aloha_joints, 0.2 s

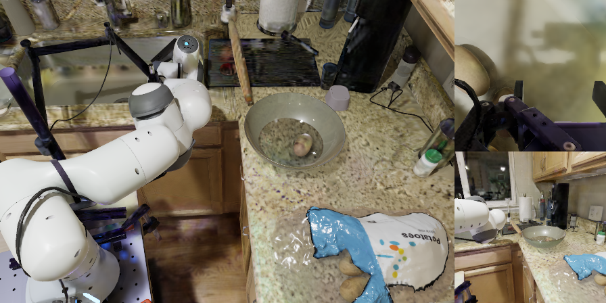R joints 25 94 63 -60 -70 146 133, 379 749 -102, -5 51 -86, 84 49 24, 75. Camera 251 -358 863, 17 57 -80, 96 -29 0
[0.436, 1.641, 1.096, -1.042, -1.216, 2.544, 2.318, 0.85]

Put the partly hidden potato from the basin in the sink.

[0.288, 1.581, 1.076, -1.282, -1.290, 2.797, 2.360, 0.86]
